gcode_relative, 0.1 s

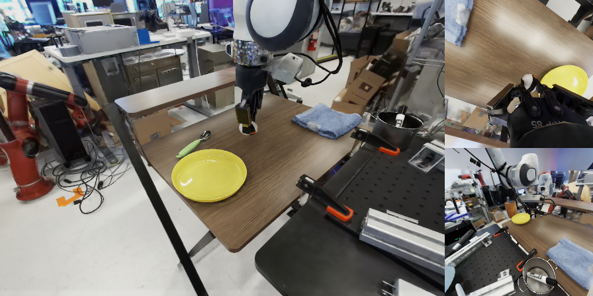R 557 80 85, 2 0 -100, -44 90 -1, 32. Camera 209 456 379, 63 -51 -58, -65 -76 -4

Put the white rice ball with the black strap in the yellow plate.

G91 G1 X-0.7 Y20.4 Z-2.9 A0.0 B0.0 C0.0 S0.0
